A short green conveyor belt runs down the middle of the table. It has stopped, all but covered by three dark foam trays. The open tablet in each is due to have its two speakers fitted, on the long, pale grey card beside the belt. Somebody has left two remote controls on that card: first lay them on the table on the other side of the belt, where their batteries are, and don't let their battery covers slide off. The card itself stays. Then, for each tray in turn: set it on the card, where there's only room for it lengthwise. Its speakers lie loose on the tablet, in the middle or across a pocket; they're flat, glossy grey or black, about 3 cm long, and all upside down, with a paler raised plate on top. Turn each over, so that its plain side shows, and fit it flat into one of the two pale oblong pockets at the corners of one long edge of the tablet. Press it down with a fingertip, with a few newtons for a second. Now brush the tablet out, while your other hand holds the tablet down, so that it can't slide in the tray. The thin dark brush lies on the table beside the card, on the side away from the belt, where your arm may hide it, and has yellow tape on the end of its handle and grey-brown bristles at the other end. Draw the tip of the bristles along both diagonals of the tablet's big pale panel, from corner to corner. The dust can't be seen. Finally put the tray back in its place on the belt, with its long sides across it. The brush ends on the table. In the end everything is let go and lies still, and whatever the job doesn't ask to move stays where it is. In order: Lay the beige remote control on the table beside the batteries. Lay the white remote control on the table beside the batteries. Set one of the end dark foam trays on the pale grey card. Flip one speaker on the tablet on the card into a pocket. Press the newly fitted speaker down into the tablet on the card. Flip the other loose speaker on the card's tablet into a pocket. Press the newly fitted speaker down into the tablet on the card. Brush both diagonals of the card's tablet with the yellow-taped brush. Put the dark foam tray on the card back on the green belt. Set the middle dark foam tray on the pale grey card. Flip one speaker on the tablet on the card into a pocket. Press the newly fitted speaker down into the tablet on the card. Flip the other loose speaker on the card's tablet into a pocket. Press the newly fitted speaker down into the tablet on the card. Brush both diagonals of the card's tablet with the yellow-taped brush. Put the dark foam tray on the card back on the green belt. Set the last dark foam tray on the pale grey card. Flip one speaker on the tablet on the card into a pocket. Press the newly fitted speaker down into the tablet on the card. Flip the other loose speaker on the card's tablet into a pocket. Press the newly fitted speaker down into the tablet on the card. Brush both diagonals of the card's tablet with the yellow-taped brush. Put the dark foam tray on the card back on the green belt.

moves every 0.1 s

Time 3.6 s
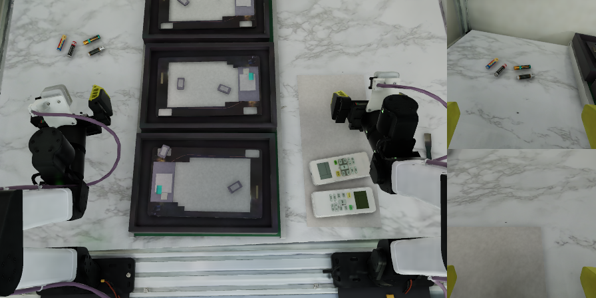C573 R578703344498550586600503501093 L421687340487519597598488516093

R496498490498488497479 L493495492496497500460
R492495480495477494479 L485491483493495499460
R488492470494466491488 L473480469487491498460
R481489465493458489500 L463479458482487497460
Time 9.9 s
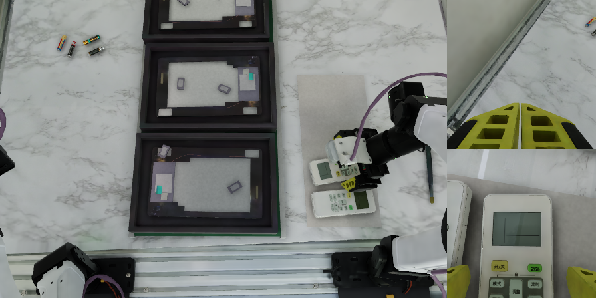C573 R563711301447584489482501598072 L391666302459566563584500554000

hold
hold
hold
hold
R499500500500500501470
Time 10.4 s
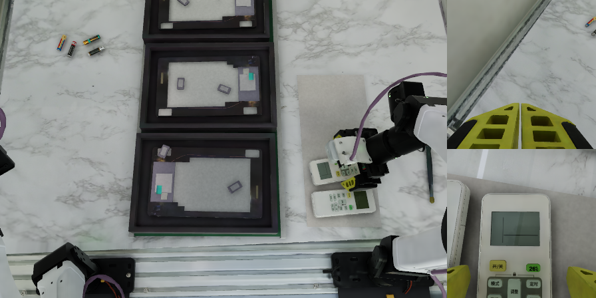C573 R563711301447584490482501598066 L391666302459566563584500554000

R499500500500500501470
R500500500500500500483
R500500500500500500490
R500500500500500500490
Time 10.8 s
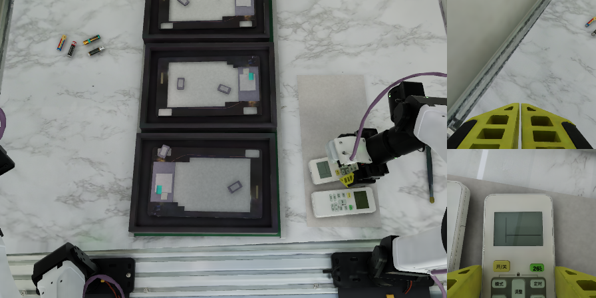C573 R563711301447584490482501598053 L391666302459566563584500554000

R500500500500500500490
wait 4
R499485500
R499470500
R486453499
R474438499
R453439494500502500490
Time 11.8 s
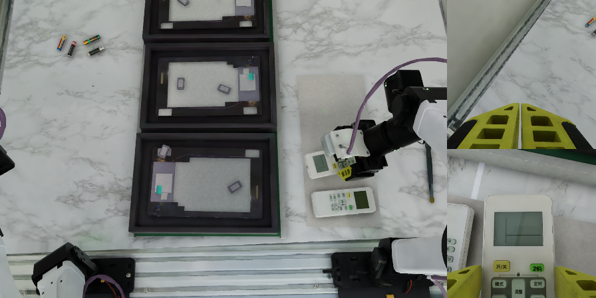C573 R557701302448585491479498598053 L391666302459566563584500554000

R440447489498505501490
R426465487496510501490
R418477491496515501490
R412483501499519501490
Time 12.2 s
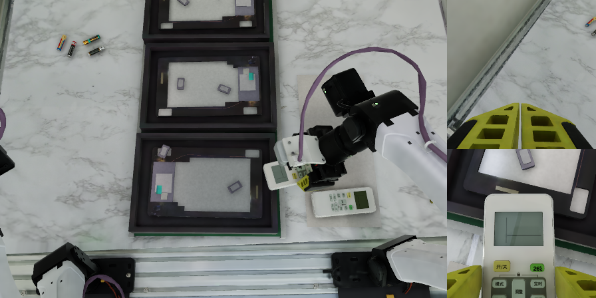C573 R536693295449585485476503597053 L391666302459566563584500554000

R409485512503522501490
R407486520506524502490
R403487525507525503490
R400487526508525504490
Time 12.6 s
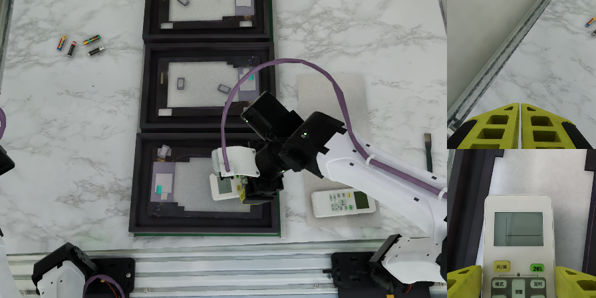C573 R505694289451586487488509599053 L391666302459566563584500554000

R398484526509524505490
R396482525509524506490
R396481523509523506490
R397481521509522506490
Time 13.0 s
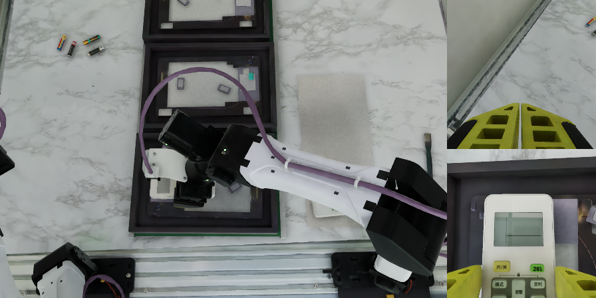C573 R474694288452587495503507600053 L391666302459566563584500554000

R398482519508521506490
R403484517507521505490
R409487514506520503490
R427498513506517501490
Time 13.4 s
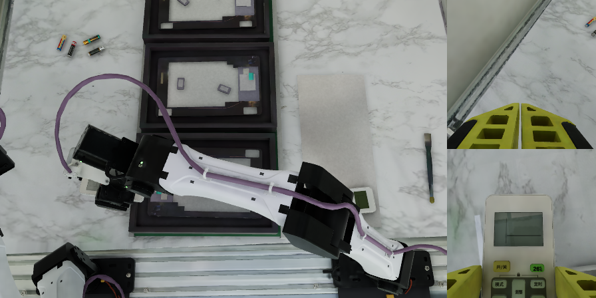C573 R439692288447585504515505599053 L391666302459566563584500554000

R445509512505515500490
R468522512504512498490
R477529513504509497490
R487527513505507498490
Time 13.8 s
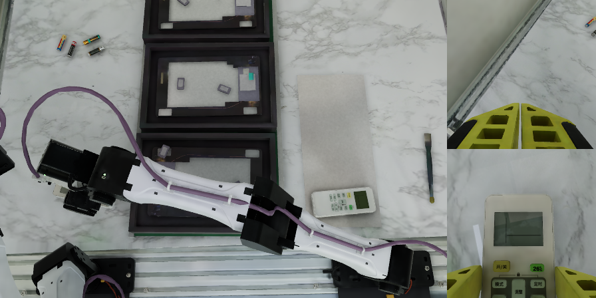C573 R426702288449585507522505597053 L391666302459566563584500554000

R491520512506506500490
R498514510506505500490
R493506512507504504490
R487488514508504508490
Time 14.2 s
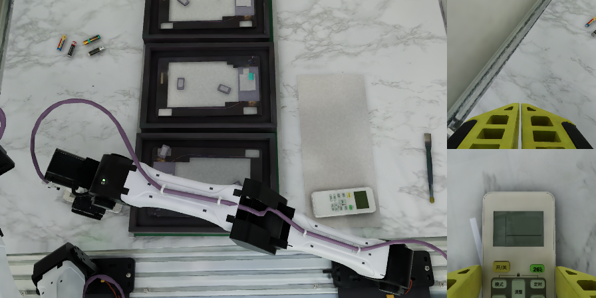C573 R427712288453588507524505597054 L391666302459566563584500554000

R489487514507503507490
R491486513507503506490
R491487513507503506490
R491486513507503506490
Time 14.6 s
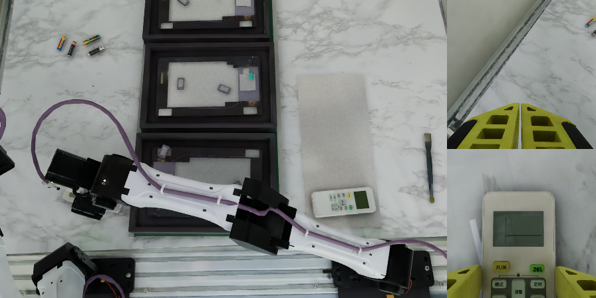C573 R427712288453588507524505597054 L391666302459566563584500554000

R491487513507503506490
R491487513507503505490
R491487513507503505490
R491489513507503505490
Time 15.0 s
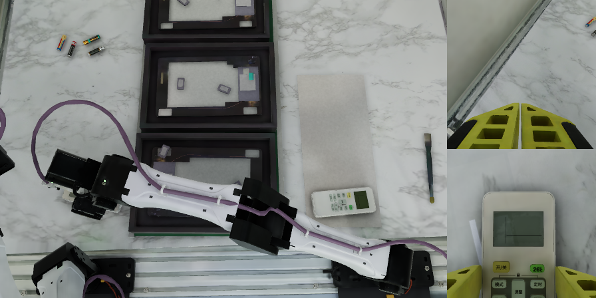C573 R427712288453588508524504597054 L391665302459566563584500554000

R491492513506503505490
R492495510505503505490
R493499508504502504490
R494498508503502504490
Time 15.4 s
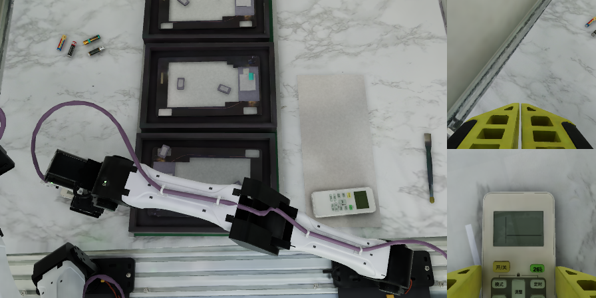C573 R426712289451586511525502597054 L391665302459566563584500554000

R496498507503502503490
R497498506502502502519
R498498505502501501519
R498498505502501501514
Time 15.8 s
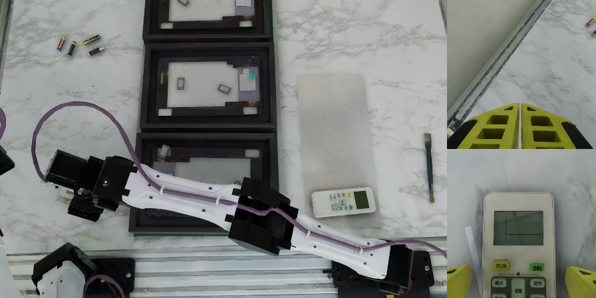C573 R425712290450586511525502597071 L391665302459566563584500554000

R498497506
R498497505
R498497504
R498497504
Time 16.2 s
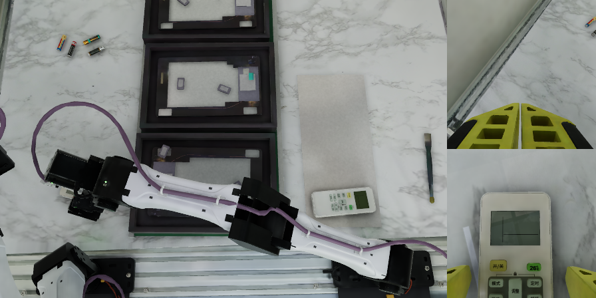C573 R425712290450586512526501597071 L391665302459566563584500554000

R498497503
R498487502
R498476502
R501465501
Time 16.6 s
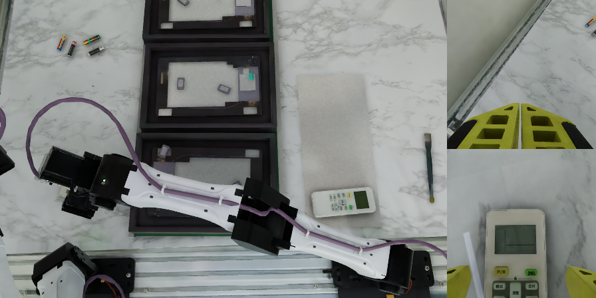C573 R422704291445582514526501597071 L391665302459566563584500554000

R508468499
R526475493498500493500
R540482489497500489500
R558480484497500489500
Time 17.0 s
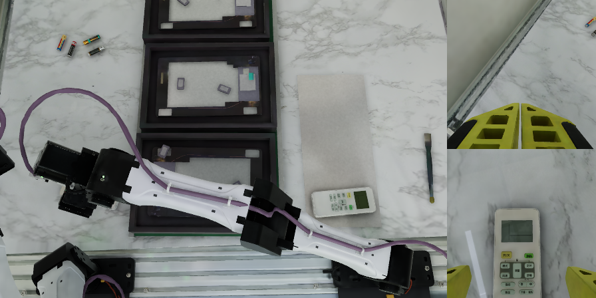C573 R429700290451586513526501597071 L391665302459566563584500554000

R560451484
R563432485502499506507
R559428488503498512507
R570447491503495511500
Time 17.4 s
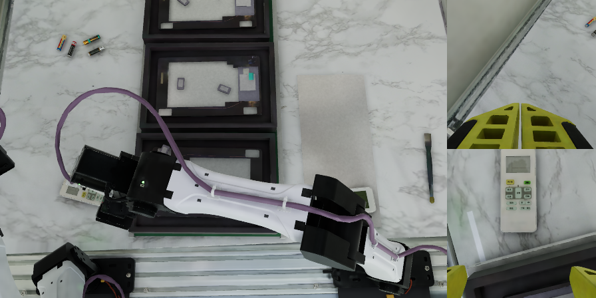C573 R449689284455588512526500597077 L391665302459566563584500554000

R580468494501492508500
R588481498501488506500
R589483499500486507500
R588482495501483508500
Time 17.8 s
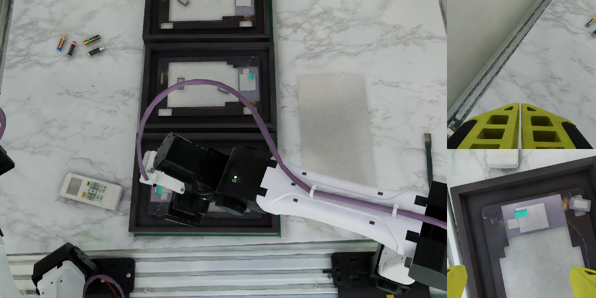C573 R483683285452587511522500598077 L391665302459566563584500554000

R588483491501481507500
R589486489500480506500
R593491486499479504500
R599499480498478501500
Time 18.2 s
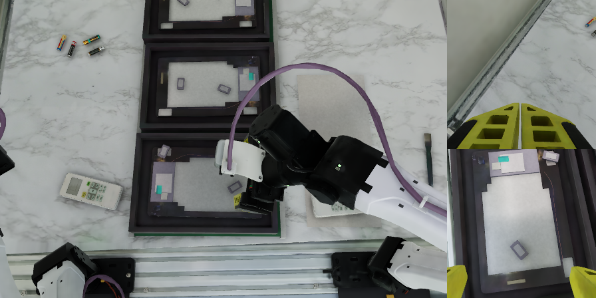C573 R508678289445583510514497599077 L391665302459566563584500554000

R600503474496476500500
R589512468495476500500
R577519464493477500500
R561529460492478501500
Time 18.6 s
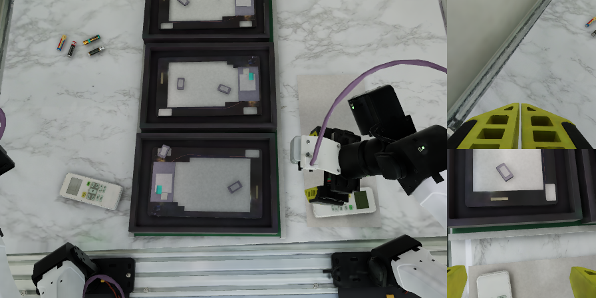C573 R543681291448585508506495600077 L391665302459566563584500554000

R550530461493480504500
R540533463494483505500
R535535467495485506500
R523529470495487507500
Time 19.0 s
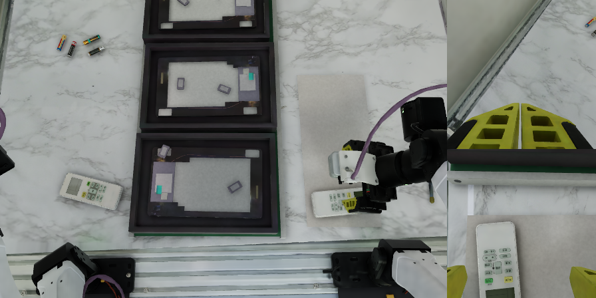C573 R561693288450586503500497600077 L391665302459566563584500554000

R513521474495488508500
R501508477496489508500
R494502478496492507500
R491498479495495507500
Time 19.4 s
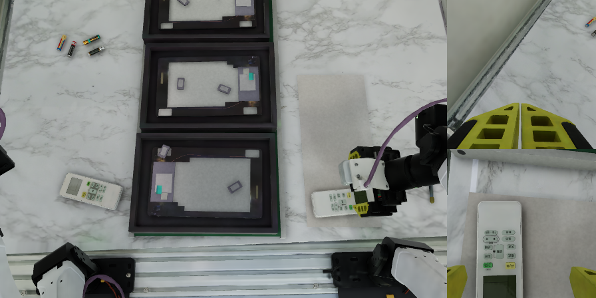C573 R565697287449586500492495600077 L391665302459566563584500554000

R490498479494497507500
R490497479493498507500
R490497479493499507500
R490496481493499506500
